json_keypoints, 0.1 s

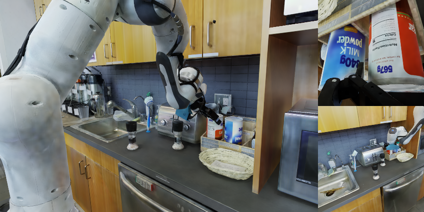R 747 -35 162, 60 -39 -70, 55 84 0, 86. Camera -102 -438 418, 73 66 -19, 67 -74 -3
{"arm": {"points": [675.1, 12.0, 245.9, 717.5, -79.2, 161.7, 775.7, 9.4, 161.7]}}

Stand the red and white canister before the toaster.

{"arm": {"points": [679.0, 9.9, 245.5, 723.2, -79.9, 160.6, 779.3, 10.7, 160.8]}}
